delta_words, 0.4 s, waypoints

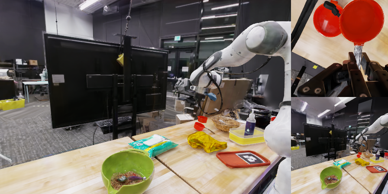R 364 297 976, -14 99 9, -40 3 -92, 16. Camera 419, 1 18 98, 100 -3 0

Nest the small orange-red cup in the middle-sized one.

R right 4 down 25 away 52 tipnear 1 ccw 3 tipright 1 close 16
